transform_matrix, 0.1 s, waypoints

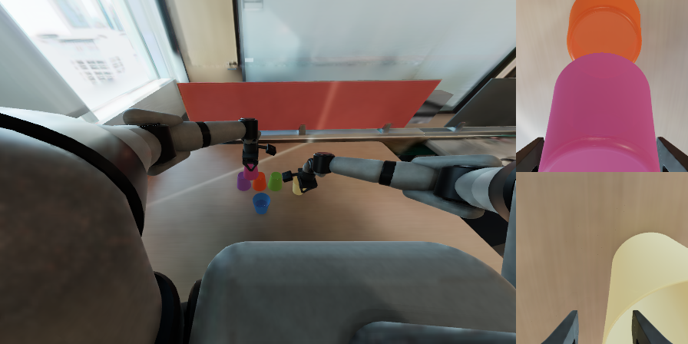R 486 -154 72, 4 0 -100, 100 -1 4, 30. L 563 93 158, 2 0 -100, -100 0 -2, 61. Base. Camera 64 60 628, 69 0 -72, 0 -100 0
right matrix: 0.007 0.999 0.036 0.486 1.000 -0.007 0.001 -0.154 0.002 0.036 -0.999 0.072; gripper: 0.030
left matrix: -0.005 -1.000 0.018 0.563 -1.000 0.005 0.004 0.093 -0.005 -0.018 -1.000 0.158; gripper: 0.061
base: 0.000 0.000 0.000

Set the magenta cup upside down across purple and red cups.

right matrix: 0.007 0.999 0.033 0.485 1.000 -0.007 0.000 -0.152 0.000 0.033 -0.999 0.061; gripper: 0.020
left matrix: -0.005 -1.000 0.017 0.564 -1.000 0.005 0.005 0.092 -0.005 -0.017 -1.000 0.157; gripper: 0.084
